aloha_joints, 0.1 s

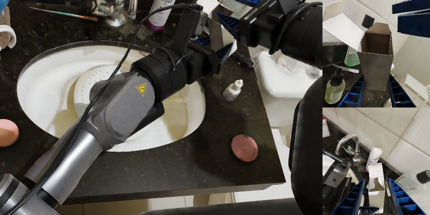R joints -40 -60 18 -130 136 -69 106, 493 -141 219, 76 35 -55, 56 -78 29, 48. L joints -36 10 -32 -81 -100 -19 -59, 491 -167 113, 55 -83 -7, -73 -52 44, 40. Camera 27 209 721, 43 -31 -85, -14 -95 27
[-0.621, 0.169, -0.564, -1.410, -1.748, -0.327, -1.023, 0.40, -0.694, -1.050, 0.317, -2.261, 2.373, -1.205, 1.851, 0.48]

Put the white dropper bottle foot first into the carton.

[-0.621, 0.169, -0.564, -1.410, -1.748, -0.327, -1.023, 0.34, -0.692, -1.093, 0.303, -2.239, 2.269, -1.191, 1.781, 0.48]
